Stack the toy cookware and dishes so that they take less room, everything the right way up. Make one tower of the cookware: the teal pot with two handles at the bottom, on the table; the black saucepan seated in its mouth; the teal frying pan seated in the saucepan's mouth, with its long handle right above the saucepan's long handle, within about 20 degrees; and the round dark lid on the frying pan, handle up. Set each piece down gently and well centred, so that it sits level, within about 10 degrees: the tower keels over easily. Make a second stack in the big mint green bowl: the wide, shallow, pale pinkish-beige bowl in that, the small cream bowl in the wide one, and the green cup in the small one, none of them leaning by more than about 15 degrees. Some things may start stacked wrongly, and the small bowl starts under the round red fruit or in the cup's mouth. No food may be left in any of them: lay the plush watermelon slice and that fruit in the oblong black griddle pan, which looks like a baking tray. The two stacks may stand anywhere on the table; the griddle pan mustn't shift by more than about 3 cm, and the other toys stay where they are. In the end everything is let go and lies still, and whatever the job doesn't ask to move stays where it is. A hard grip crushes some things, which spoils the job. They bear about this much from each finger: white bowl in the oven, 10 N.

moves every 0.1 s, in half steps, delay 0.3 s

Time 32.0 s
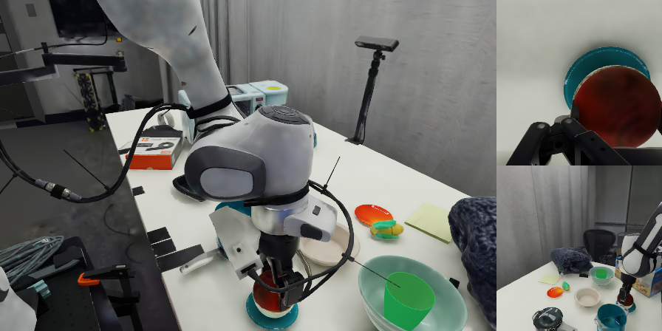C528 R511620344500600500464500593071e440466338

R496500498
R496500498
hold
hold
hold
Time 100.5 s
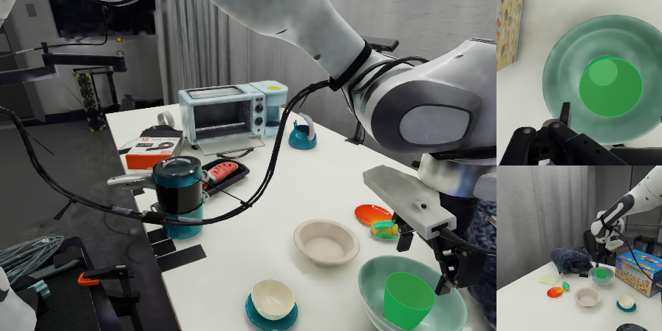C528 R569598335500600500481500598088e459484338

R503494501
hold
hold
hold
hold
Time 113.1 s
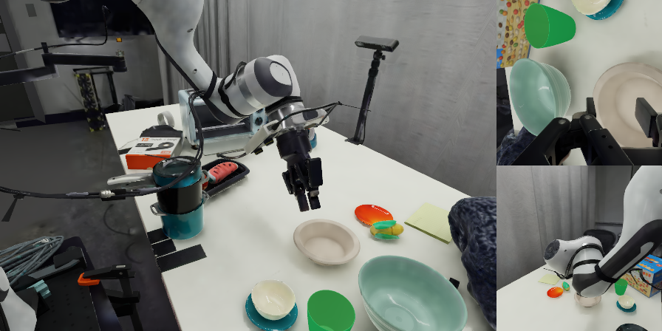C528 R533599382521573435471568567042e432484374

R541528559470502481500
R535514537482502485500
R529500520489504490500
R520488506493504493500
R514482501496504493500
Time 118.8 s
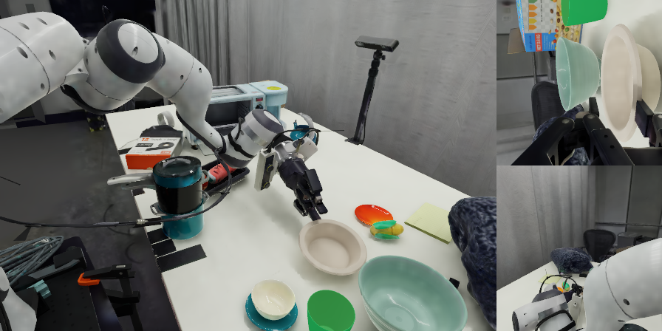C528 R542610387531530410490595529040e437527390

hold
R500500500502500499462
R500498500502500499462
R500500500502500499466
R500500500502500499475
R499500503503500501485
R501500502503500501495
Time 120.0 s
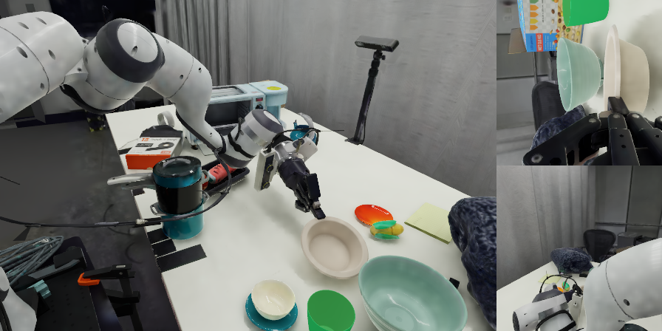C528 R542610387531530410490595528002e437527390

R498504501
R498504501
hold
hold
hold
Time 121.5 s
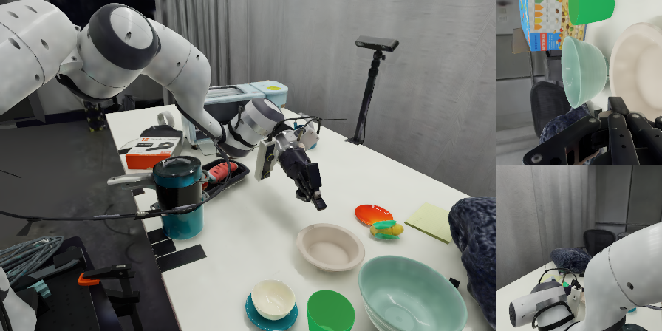C528 R542602389531534411490594532002e435520390

R522410437488500500498
R538432413488500500498
R551464396490498499498
R561486390493496500498
R565500388493496500498
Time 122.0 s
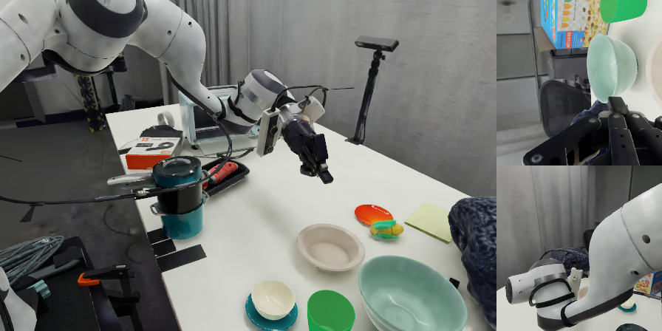C528 R544584386530533411490594532002e433508388

R566504389493496500498
R566504396493496500498
R566504401494496499498
R558498422494496499498
R548494440494496499498
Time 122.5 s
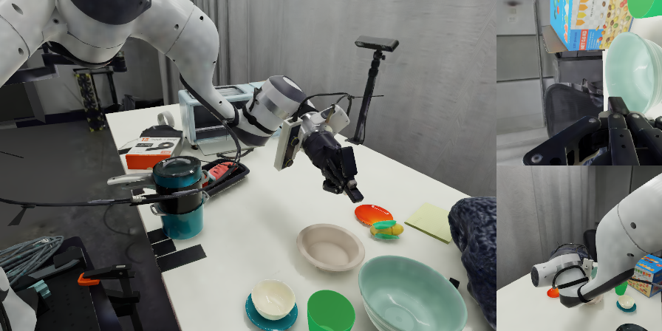C528 R553584365530531410490595529002e437504384

R534490467493496497498
R525486487493496497498
R521484499493494497498
R519484500493494497498
R519484500493494497498
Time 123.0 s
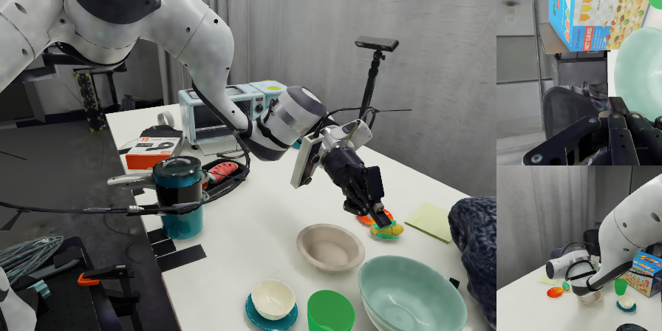C528 R560587352529532410489595530002e442504381

R516482499493496497498
R514486501493496497498
R512490500
R508494502
R506498501
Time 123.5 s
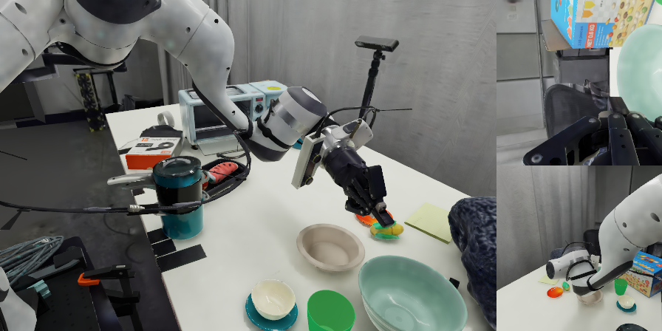C528 R561586352530530410489595529002e442504381

R504500502
R504502502
R503502501
R503502501
R504500502
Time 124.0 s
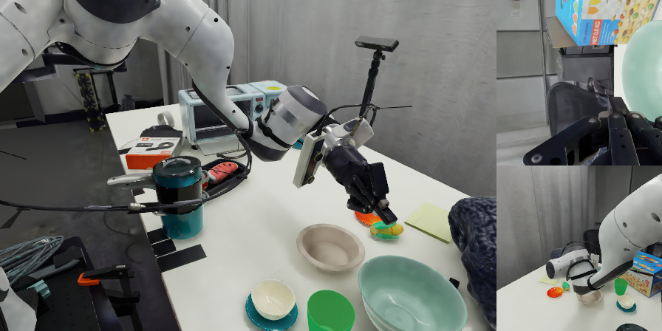C528 R562584352532529410490596527002e442504381

R504500502
hold
hold
hold
hold
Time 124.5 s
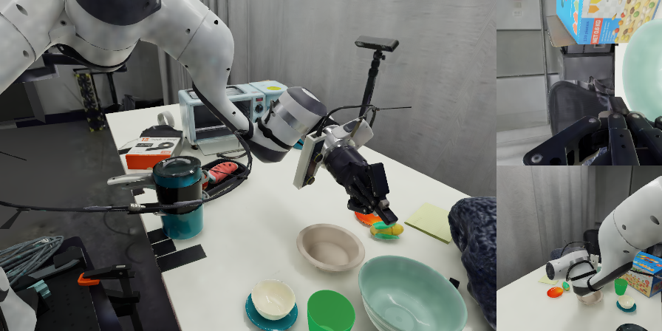C528 R562584352532528410490596526002e442505381

hold
R490508518504502502538
R479516539507502503538
R462530572509502504535
R445540597513504506525
R430546623516504507516
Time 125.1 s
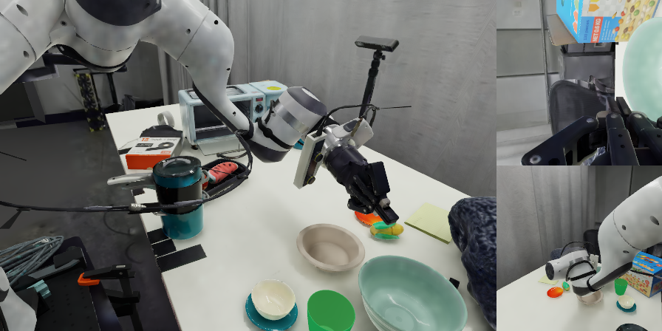C528 R563584353532528410490596527010e442505382

R421550635516504507507
R420556638518506506500
R423560634518506506500
R435562612515506505500
R445562595512506504500
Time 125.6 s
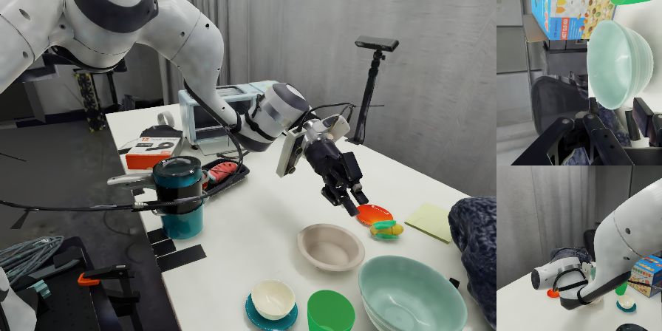C528 R554592373533538413486593535040e439507384

R459554567509508504500
R469548549506508501500
R480530529503508501500
R485518514501506502500
R489510505501506502500
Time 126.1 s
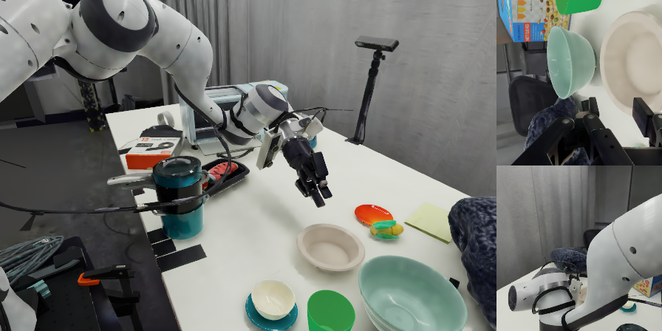C528 R544603393532546417484589543040e437513388

R489504502502508503500
R488502500504508502500
R487502501504508502500
R489502502502504503500
R491502501
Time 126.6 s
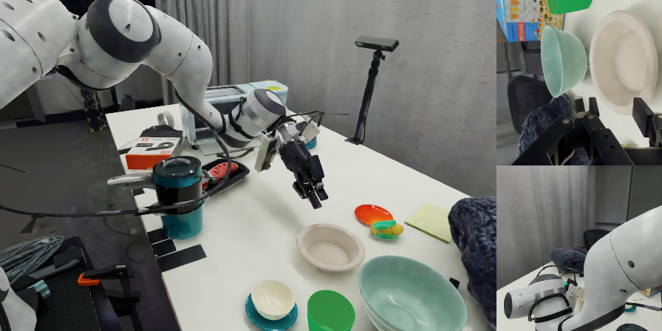C528 R543605395532546417484589543040e437517388

R494502501
R496500500
hold
hold
hold
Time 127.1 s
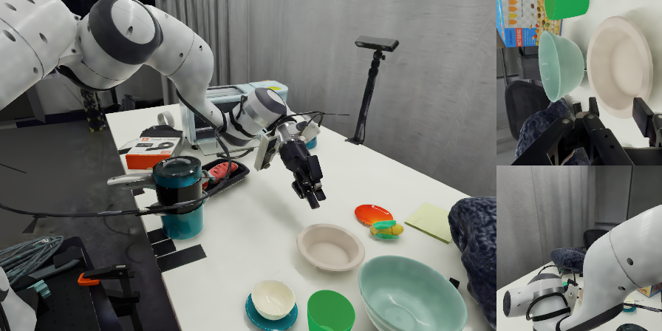C528 R542606395529547417484588544040e438517388

R493522497
R490546495
R486564492
R487576490
R497566483
R506550480
R515530474
R517516471
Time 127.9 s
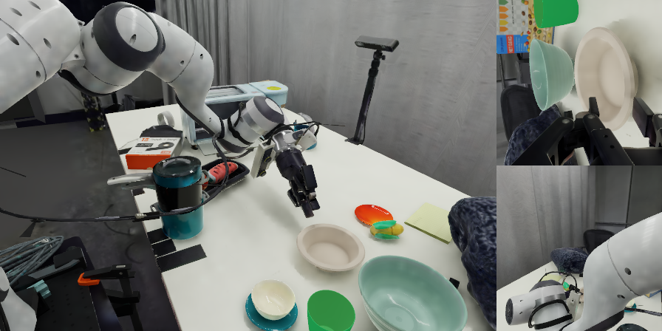C528 R538613394527547416484588544040e438520388

R519508470
R516502469
R513498476
R509494480
R507486484500496496500
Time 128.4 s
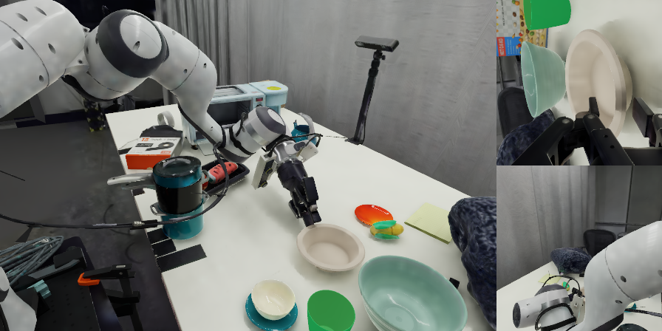C528 R540619390527547416484588544040e439522388

R508480486496496493500
R508476486491494494500
R506472487490494495500
R504468488487494494500
R503466486484494493500
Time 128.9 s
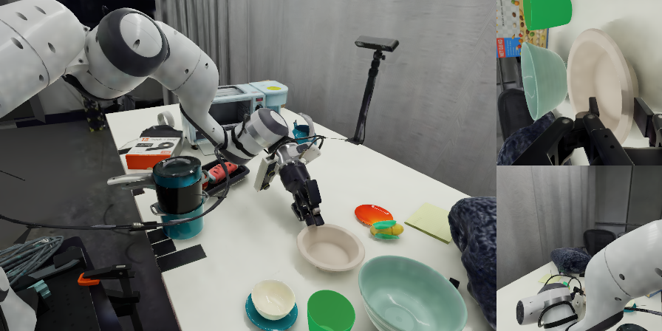C528 R541619388526547416485588544040e440522388

R503464486483494492500
R504464488480494491500
R506464487480496491500
R507468489480494491500
R511470491482494490500
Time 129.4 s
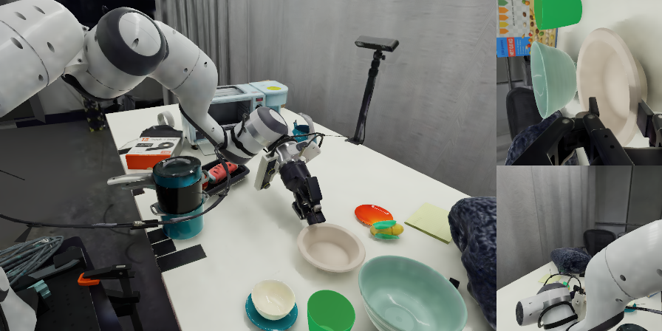C528 R541616387527543414486590540040e439522388

R514470492482494490500
R514474492485494491469
R515480493486494492469
R515484493489494493472
R516486492491494494482
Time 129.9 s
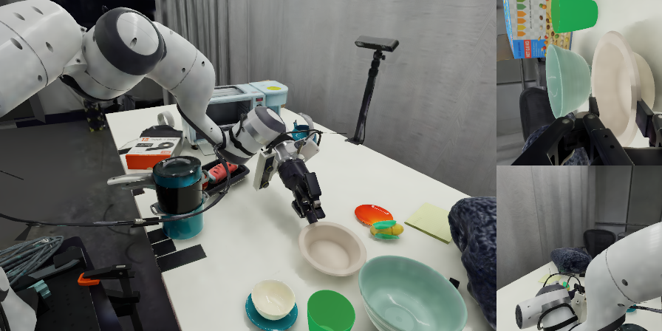C528 R540612385528536411488593534038e438522389

R517486494491494494492
R516486495491494494500
R515488493492494495500
R516490492492494495500
R515490491492494495500
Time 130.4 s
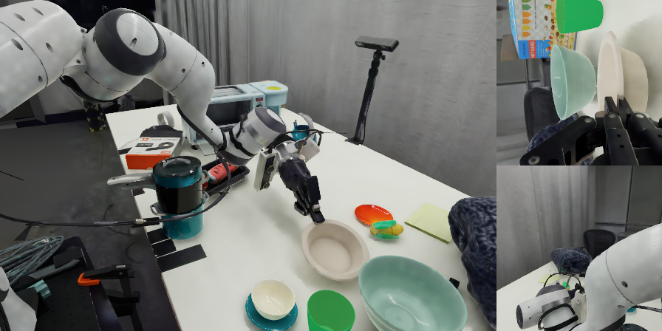C528 R541611384528535410489594533008e438522389

R516490488492492495500
R515490491492492495500
R514490492492492495500
R514492492492494495500
R514492492492494495500
R514492492492494495500
R510494494495494496500
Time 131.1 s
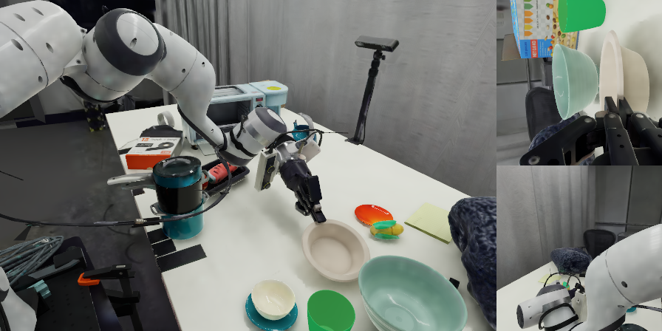C528 R541610384528534410489594532008e438522389

R506496499498494497500
hold
hold
hold
hold
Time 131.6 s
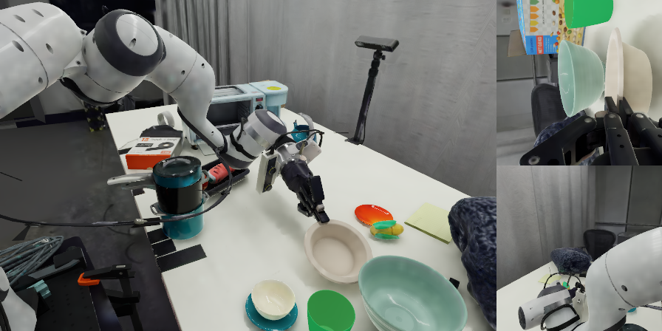C528 R543609383530531410490595529008e438523389

hold
hold
hold
hold
hold
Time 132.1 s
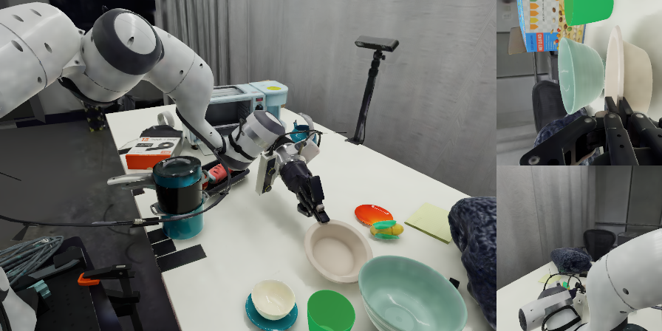C528 R543610383532530410490595529008e437523390

hold
hold
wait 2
R498504501
R498504501
R498504501501502502494
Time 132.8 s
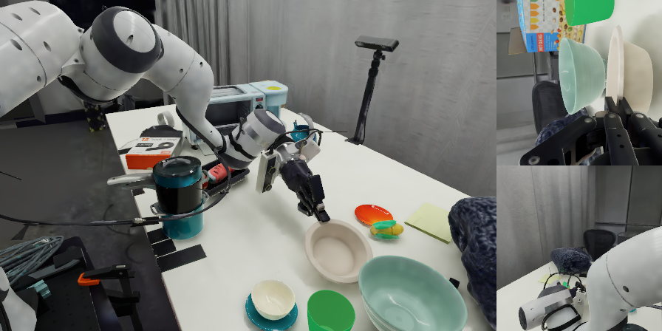C528 R543609383532531410490595529008e437522390

R498502501501502502494
R500502500500502500495
hold
hold
hold
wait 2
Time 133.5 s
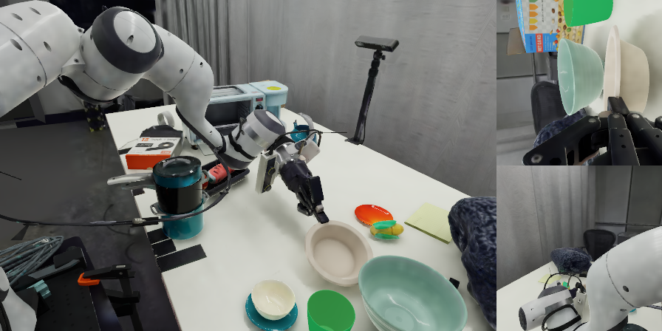C528 R543610383531531410490595529002e437522390

hold
hold
hold
hold
hold
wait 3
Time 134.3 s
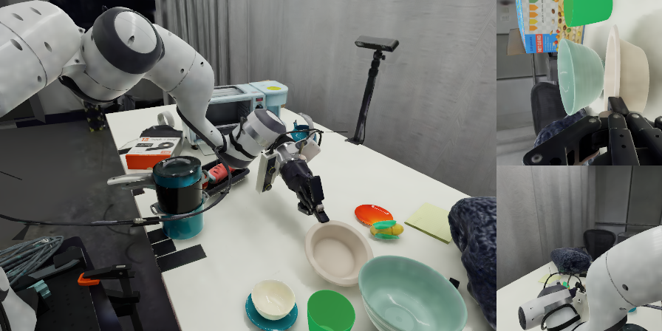C528 R543609383531531410490595530002e437522389

hold
hold
hold
hold
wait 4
R500498500504500502498
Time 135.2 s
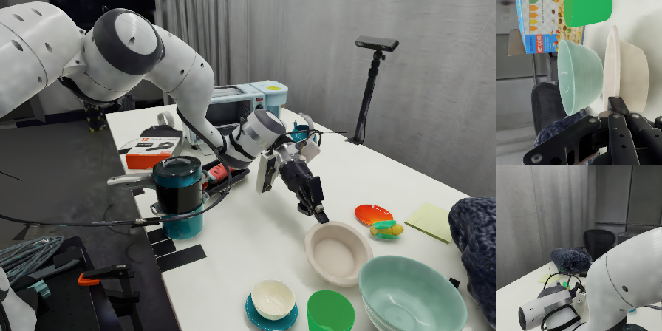C528 R543610383531531410490595529002e437523389

R500500500508500505498
R500500500508500505498
R500498500508498505498
R501498502507498503498
R499498503507498503498
R497500499505498504498
R496500498
R495502496
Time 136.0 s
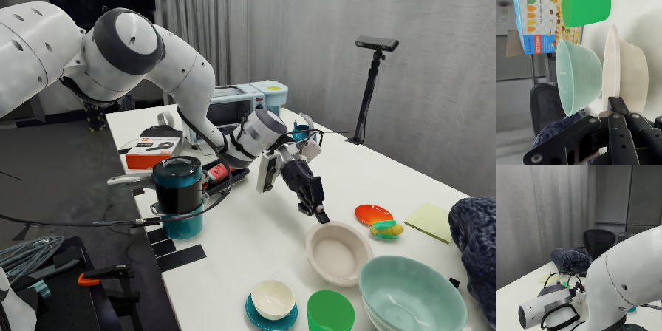C528 R543610383530532410490595531002e438522389

R493502497
R494502499504500502498
R497502499507500503498
R497500499506500501498
hold
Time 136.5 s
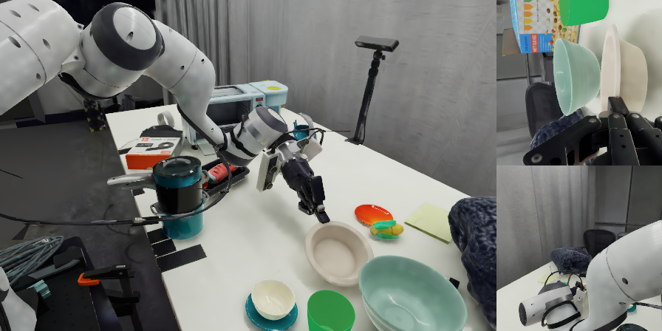C528 R543610383530535411489594533002e438520389

hold
hold
R502500499
R503500498
R504500495
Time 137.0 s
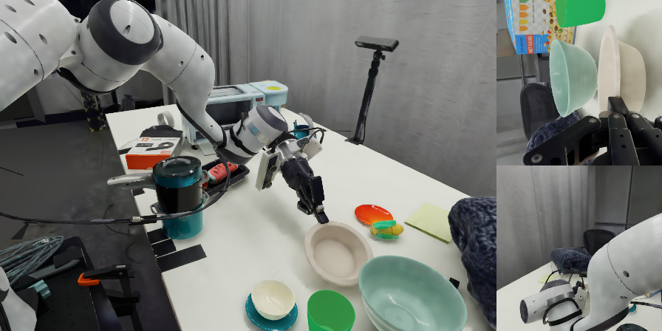C528 R543610383530537412488593535002e437518389

R504502495
R505500492
R506500491
R507498493
R509498492
R507498493
R509496495
R507496496
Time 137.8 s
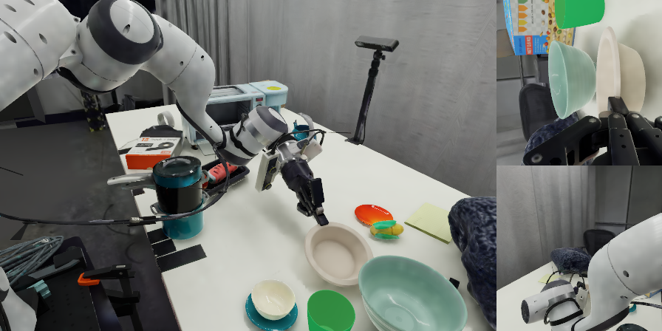C528 R542611382530538412487593535002e437518388

R508496498
R508496498
R508496498
R506496499
R506496499
R504498500
hold
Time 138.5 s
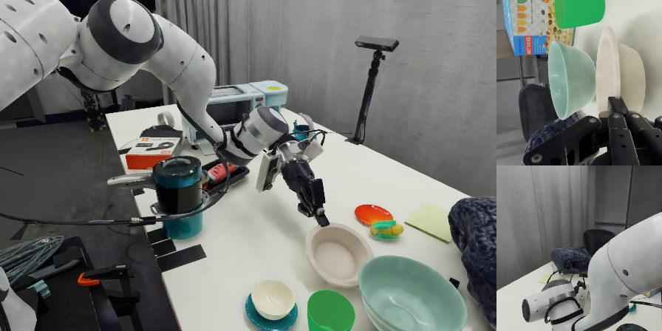C528 R543611381530538412487593536002e438518388

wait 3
R501500502497498499498
R501500502494498499498
R501500502492498498498
R500500500492500498498
R500500500491500496498
R500498500489500497498
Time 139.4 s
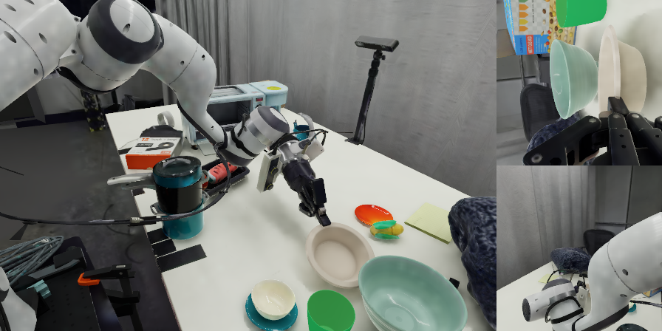C528 R544610381530537412488593535002e438518388

R500496500488500496498
R498494501489502497498
R498492501491502496498
R500490500491502496498
R500488500491502496498
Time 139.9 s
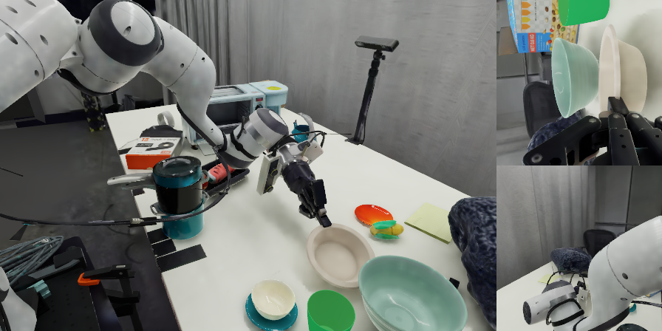C528 R544610380531535412488594533002e438519388

R500486500493502497498
R499486503493502497498
R499488503493502497498
R497488502493502497498
R497488502494502499498
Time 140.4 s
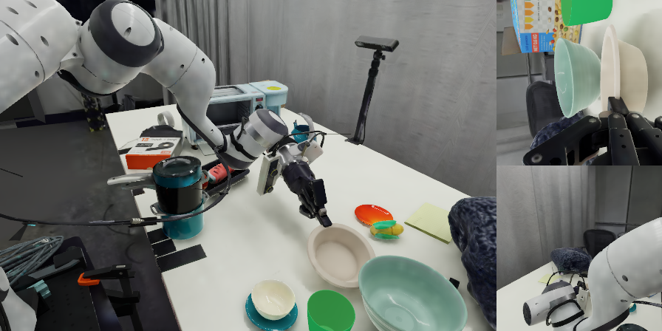C528 R544610380532534411489594532002e437519389

R497490502494502499498
R496490500494502499498
R497492502494502499498
R499496503
hold
hold
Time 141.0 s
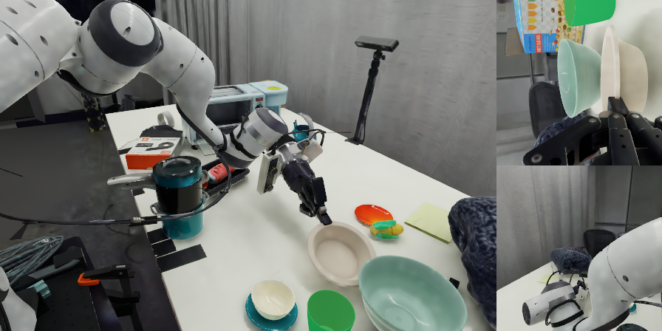C528 R544608380531532411490595531002e437519389

R503502498
hold
hold
hold
hold
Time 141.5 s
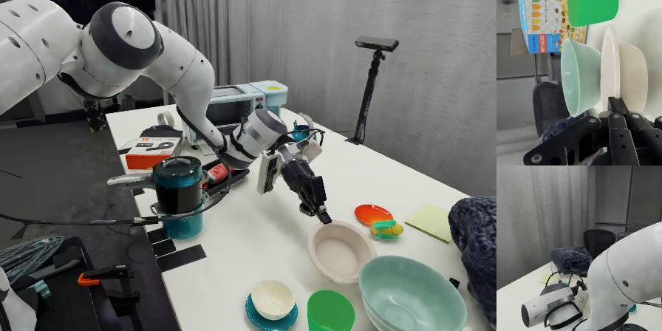C528 R544608380531530410491595529002e437521389

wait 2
R496496505
R494490509
R492478517
R488468526
R484454531
R481440535
R482424528
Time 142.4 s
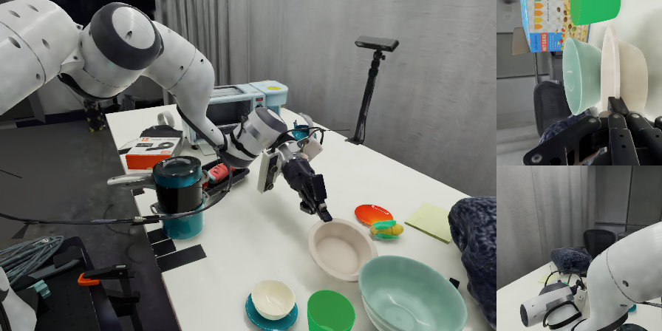C528 R544607381532530410490595528002e437520389

R485414521
R492410502
R496408486
R506422461
R513436441
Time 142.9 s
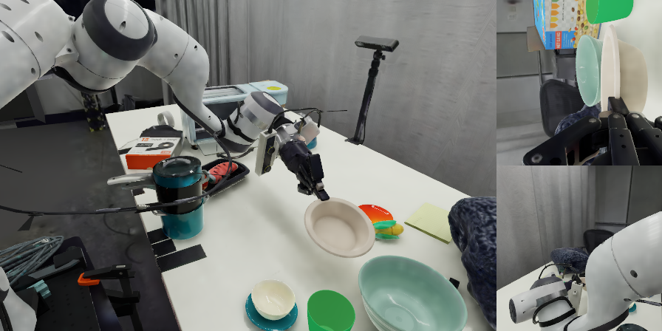C528 R543595387532530410491596528002e435516390

R519462425
R527484418
R535504415505496504498
R538514416505496504498
R539520418505496504498
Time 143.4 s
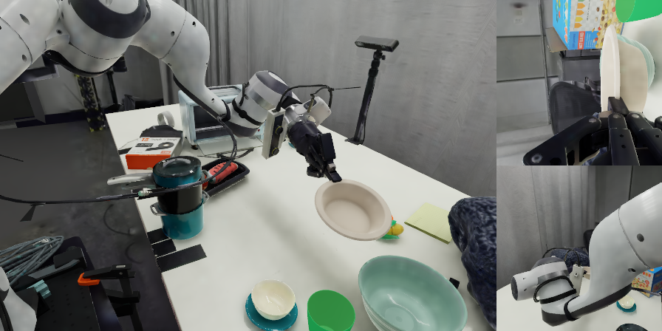C528 R547582381530528409492596527002e435508387

R539520422507494503498
R538520428507494503498
R531516436507494503498
R522514449507496503498
R517512459506494501498
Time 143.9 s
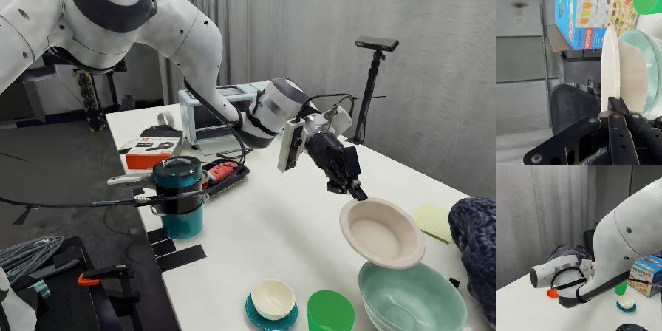C528 R555583365529528409491596527002e439506384

R515510467506494501498
R512510474506494501498
R510510478506496501498
R507510481506496501498
R508510483506494501498
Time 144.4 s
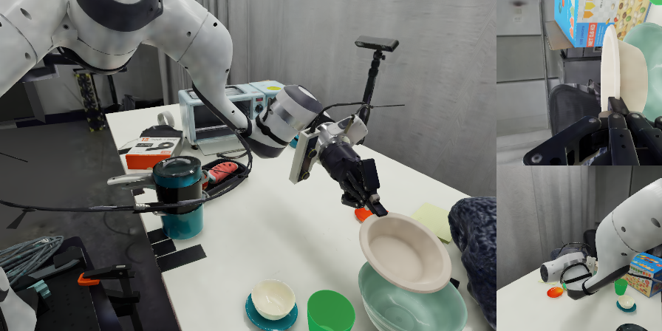C528 R560585356529528409491596527002e442506382

R508510483506494501498
R509510480506494501498
R509510480506496501498
R505510485506496501498
R504510491506494501498
